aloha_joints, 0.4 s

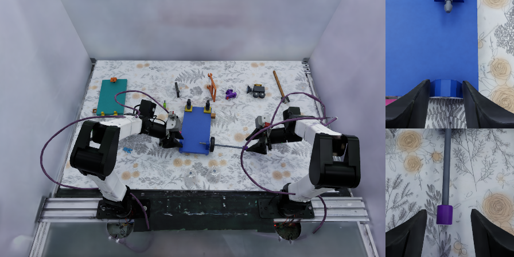R joints -5 86 43 -46 -68 -89, 234 -181 78, 8 92 -39, 100 -9 -1, 43. L joints -16 96 47 -20 63 65, 259 92 57, -7 -90 -42, -100 8 1, 31. Camera -194 36 937, 50 1 -86, 0 -100 -1
[-0.275, 1.669, 0.820, -0.348, 1.099, 1.136, 0.33, -0.080, 1.503, 0.745, -0.801, -1.179, -1.551, 0.47]

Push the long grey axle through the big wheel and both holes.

[-0.275, 1.669, 0.820, -0.348, 1.099, 1.136, 0.00, -0.057, 1.477, 0.645, -0.607, -1.176, -1.421, 0.46]
